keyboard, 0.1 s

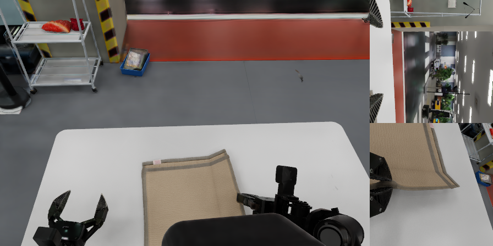R 188 861 444, -35 69 63, 92 37 10, 9. L -285 780 430, 13 1 99, 99 -3 -13, 95. Camera 934, 0 75 66, 100 0 0

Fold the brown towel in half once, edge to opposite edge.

R> a14 r19 s1 x9
